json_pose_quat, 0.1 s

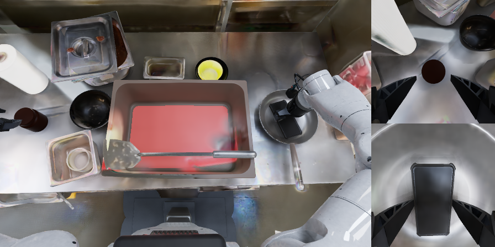R 439 -463 25, -1 -1 -100, 30 -96 0, 80. L 404 617 137, 36 -21 -91, -50 -87 0, 89. Camera 136 -13 857, 32 -2 -95, 0 -100 2
{"right": {"position": [0.439, -0.463, 0.025], "rotation": [0.003, 0.989, 0.150, -0.006], "gripper": 0.080}, "left": {"position": [0.404, 0.617, 0.137], "rotation": [0.055, 0.943, -0.253, 0.207], "gripper": 0.089}}

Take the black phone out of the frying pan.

{"right": {"position": [0.438, -0.463, 0.026], "rotation": [-0.002, 0.989, 0.150, -0.005], "gripper": 0.039}, "left": {"rotation": [0.055, 0.943, -0.254, 0.207], "gripper": 0.090}}
